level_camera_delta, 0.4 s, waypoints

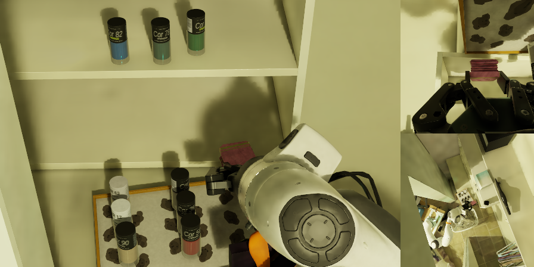R 61 619 678, -13 53 84, -99 0 -16, 49. Camera 1504, -1 63 77, 100 1 0

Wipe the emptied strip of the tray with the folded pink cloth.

R502501435499499499460
